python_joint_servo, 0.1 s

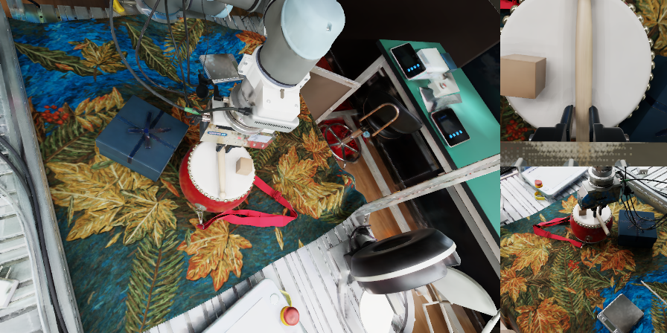R joints -16 -81 93 -102 -90 4, 556 -41 130, 0 0 -100, -33 -94 0, 15. Camera 772 -317 668, -24 50 -83, 38 84 40
arm.servo_j([-0.275, -1.412, 1.628, -1.783, -1.572, 0.065])
arm.gripper.move(0.015)

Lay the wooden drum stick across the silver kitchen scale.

arm.servo_j([-0.275, -1.418, 1.611, -1.760, -1.573, 0.065])
arm.gripper.move(0.000)
